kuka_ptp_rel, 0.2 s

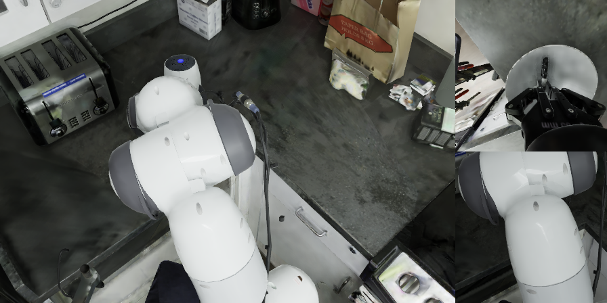R joints 57 27 -27 -119 18 143 81, 506 292 27, 0 0 -100, 90 44 0, 16. Camera -195 -4 1112, 54 15 -83, 26 -97 0

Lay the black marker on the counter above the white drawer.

PTP_REL {A1 -0.11, A2 -0.06, A3 0.04, A4 -0.03, A5 0.33, A6 0.01, A7 -0.03}
GRIP(0.0)
